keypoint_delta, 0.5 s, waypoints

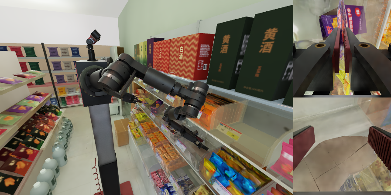R 421 622 693, 81 59 0, -1 0 -100, 72. L -69 498 1230, 77 46 44, -40 89 -22, 4. Camera 700, 0 34 94, 100 0 0

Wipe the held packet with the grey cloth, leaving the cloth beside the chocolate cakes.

R457459497501499508500499491 L500502498501496502498504500
